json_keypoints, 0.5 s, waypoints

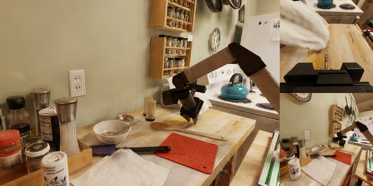R 394 10 12, -1 -75 -66, -100 1 0, 31. Camera 59 759 336, 66 -71 -23, -73 -68 3
{"arm": {"points": [395.3, 100.8, 91.2, 419.5, 10.0, 12.4, 368.5, 10.5, 12.6]}}

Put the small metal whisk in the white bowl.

{"arm": {"points": [395.0, 100.2, 88.0, 410.6, 10.2, 8.5, 377.3, 10.6, 8.4]}}
